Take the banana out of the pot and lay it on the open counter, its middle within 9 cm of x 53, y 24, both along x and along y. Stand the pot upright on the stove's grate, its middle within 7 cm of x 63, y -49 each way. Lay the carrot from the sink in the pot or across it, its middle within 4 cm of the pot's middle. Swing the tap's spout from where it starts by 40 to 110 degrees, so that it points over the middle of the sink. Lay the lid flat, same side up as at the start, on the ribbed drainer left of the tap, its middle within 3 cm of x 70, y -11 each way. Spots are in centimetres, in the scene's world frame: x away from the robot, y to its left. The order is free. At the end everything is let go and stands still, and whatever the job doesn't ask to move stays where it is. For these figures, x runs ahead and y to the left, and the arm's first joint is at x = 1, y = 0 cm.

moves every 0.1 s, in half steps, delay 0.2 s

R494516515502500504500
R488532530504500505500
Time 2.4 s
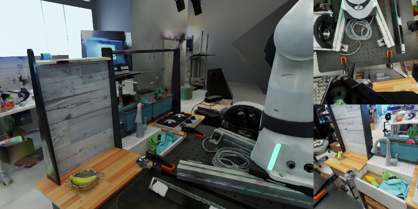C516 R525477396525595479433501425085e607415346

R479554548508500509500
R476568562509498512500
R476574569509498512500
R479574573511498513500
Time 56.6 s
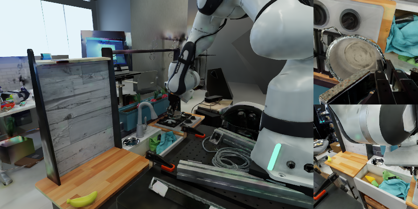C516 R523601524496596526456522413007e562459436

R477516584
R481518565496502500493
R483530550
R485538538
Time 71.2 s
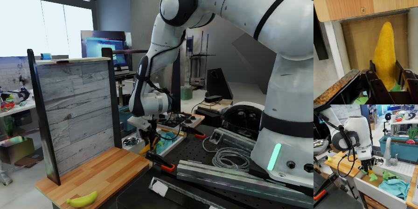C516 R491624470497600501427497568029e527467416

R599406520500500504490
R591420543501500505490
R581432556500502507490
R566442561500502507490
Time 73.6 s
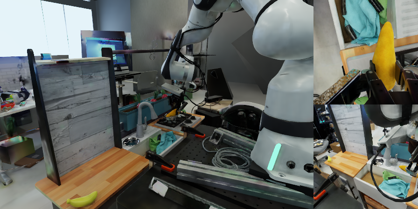C516 R526595522484598510429481568029e557455432

R494504575
R492506578
R490506582498498499490
R490504577
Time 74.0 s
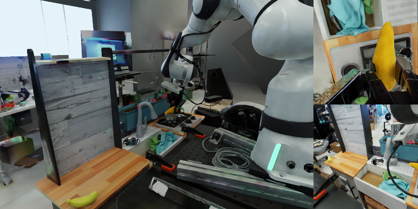C516 R525595533481598511429479568029e558462435

R492512578
R494520575498500496490
R495520557
R497536542
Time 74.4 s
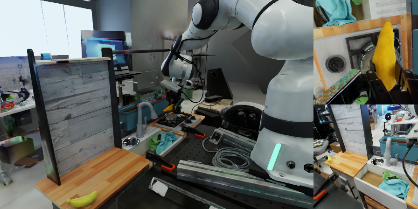C516 R523594544479597511429477566029e559470438

R498544527497502494490
R499542518497502494490
R500538512497502494490
R499532509497502494490
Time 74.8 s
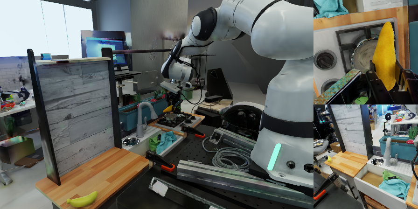C516 R523599549478597512429475566029e560479441

R500526507497502494490
R501522505497502494490
R502518504497502494490
R501518503497502494490
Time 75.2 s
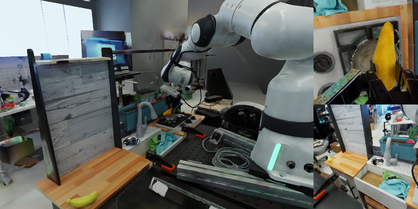C516 R522604550478597512429475566029e560484441

R501518503497502494490
R501516503496502495490
R502510501496502495490
R502506501496502495490
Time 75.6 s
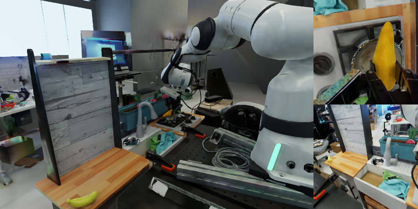C516 R522606550478597512429475566029e560487441

R500502500496502495490
R498500499496502495490
R498500499494502494490
R498500499496500495490
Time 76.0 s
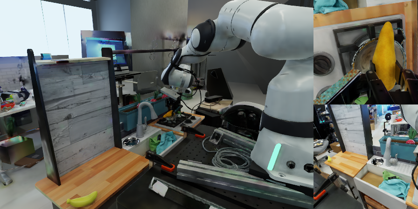C516 R523608551478597512429475566029e560488442

hold
hold
hold
hold
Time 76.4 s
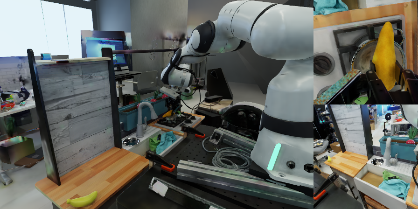C516 R522607551479597511429478567029e560489442

hold
hold
hold
hold
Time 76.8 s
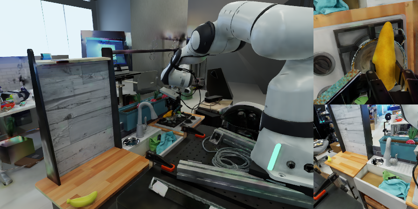C516 R523608551480597510429478567029e560490442

hold
hold
hold
hold
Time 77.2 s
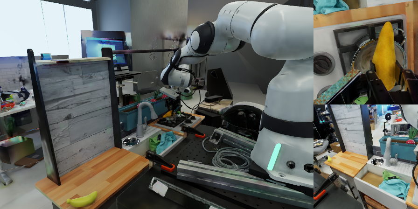C516 R523608551480597511429478567029e559490442

R501498498500502500517
R501500498500502500517
R499500497500500500517
R499498497500500500511
hold
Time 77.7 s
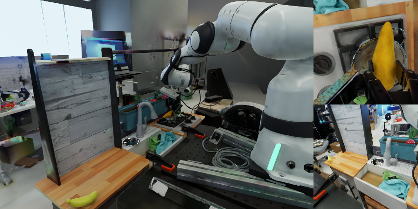C516 R523608551480597511429478567038e559490441

hold
hold
hold
hold
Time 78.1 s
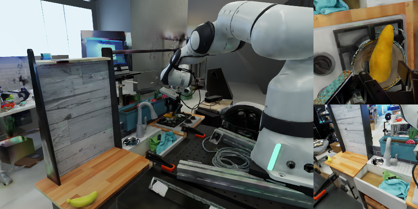C516 R523608551480597510429478567046e559490441

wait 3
R501476498
R504452498
R512422491
R519400483
R530402471
R539412460
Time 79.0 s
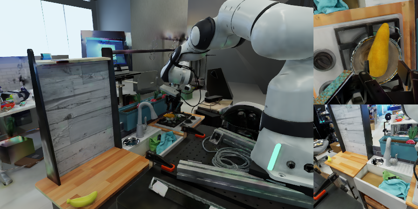C516 R523602551481597511429478567046e559484441

R539432456
R538450457
R529466466
R518476476
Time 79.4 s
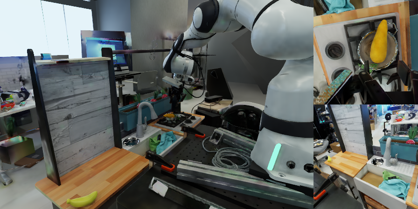C516 R528589548482598510430480568046e561470439

R508486486
R501492494502496504500
R497496501502496504500
R497498505504496505500
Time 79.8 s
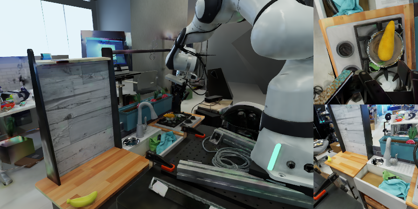C516 R532585544482598509430481569046e562463437

R496498507504496505500
R495498509504496505500
R494498506
R494498506
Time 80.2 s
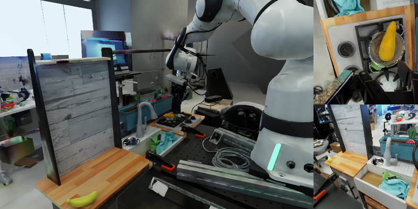C516 R532585543482598509429480568046e562462437

R495498504
R496498502
hold
hold
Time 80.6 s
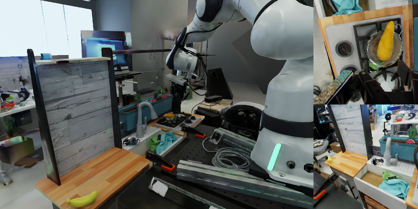C516 R532585544481598510429479567046e562462437

hold
hold
hold
hold
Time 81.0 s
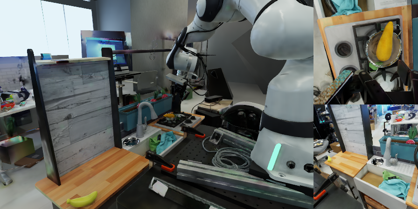C516 R532585544480597510429478567046e563462437

hold
hold
hold
hold
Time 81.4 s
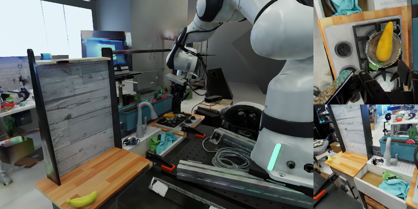C516 R532585544480597510429478567046e563462437

hold
hold
hold
hold
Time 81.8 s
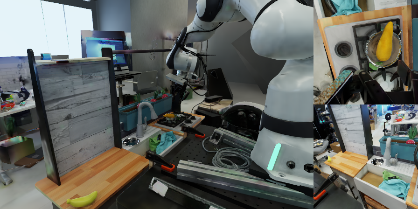C516 R532585544480597510429478567046e563462437

hold
hold
hold
hold
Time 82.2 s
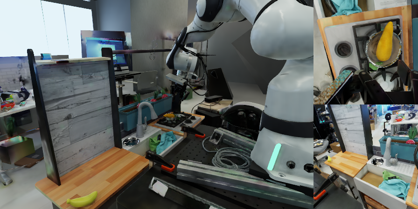C516 R532585544480597510429478567046e563462437

done
